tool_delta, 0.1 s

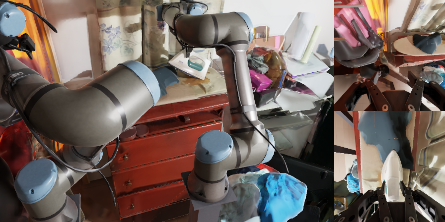R 108 654 1394, 0 100 -1, -34 1 94, 48. L -515 409 833, -8 89 46, 97 -3 23, 87. Camera 817, 0 61 80, 100 0 0

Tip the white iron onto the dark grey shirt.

R505501500499497500514 L500500500500500500501
